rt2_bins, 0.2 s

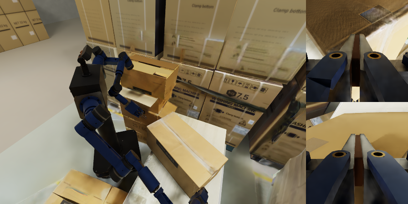R 558 -755 199, 59 40 -70, -74 -8 -66, 0. L 319 -184 295, 67 -32 -68, 75 25 62, 0. Camera 195 -957 1150, 18 73 -66, 97 -24 0

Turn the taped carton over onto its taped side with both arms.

0 127 129 129 128 128 128 255 128 128 128 128 128 128 255
